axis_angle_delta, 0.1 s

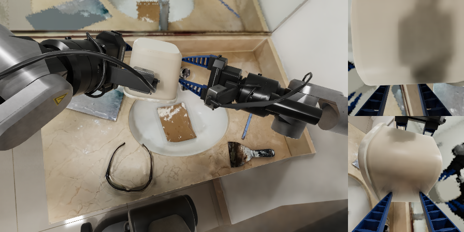R 416 -49 256, 59 69 -42, 61 -4 79, 51. L 455 89 254, 44 -63 -64, -68 23 -70, 47. Camera 178 177 718, 24 -34 -91, -22 -93 29

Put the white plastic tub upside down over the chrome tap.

right position: 1.2 -1.8 0.9; rotation: -0.11 -0.99 0.00 5.4; gripper: 5.1
left position: 1.1 -3.2 0.8; rotation: -0.34 -0.88 -0.33 5.9; gripper: 4.8
